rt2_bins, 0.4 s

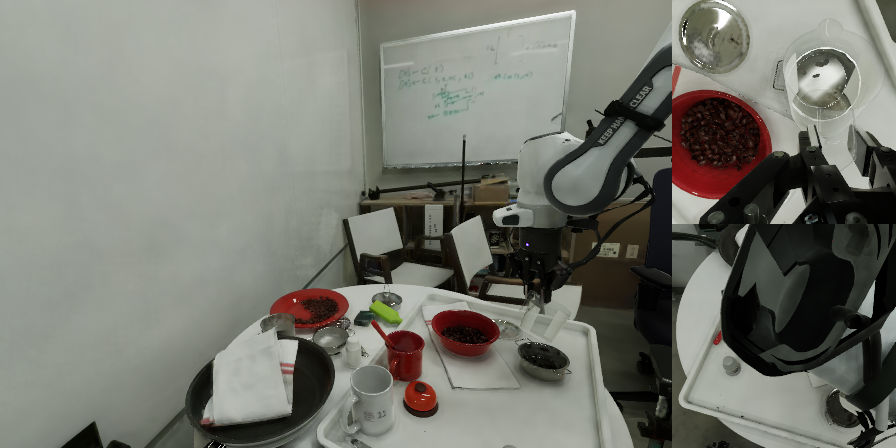R 405 -189 187, -3 -2 -100, -86 51 2, 25. Camera 397 580 546, 55 -80 -25, -83 -55 -6

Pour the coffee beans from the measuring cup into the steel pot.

0 123 77 101 58 172 101 255
